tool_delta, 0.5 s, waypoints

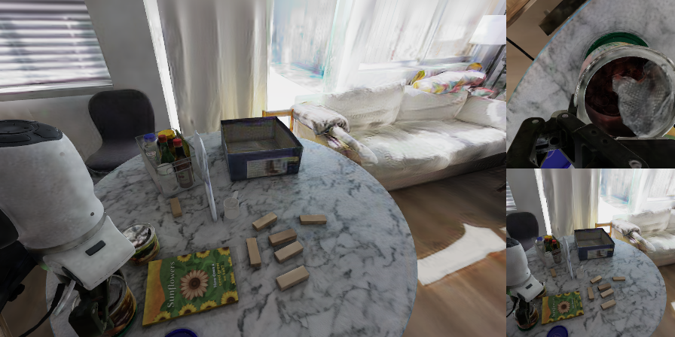R -254 437 191, -6 100 -3, -27 1 96, 82. Camera 504, 0 57 82, 100 -1 0

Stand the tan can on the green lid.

R506505520499501499460
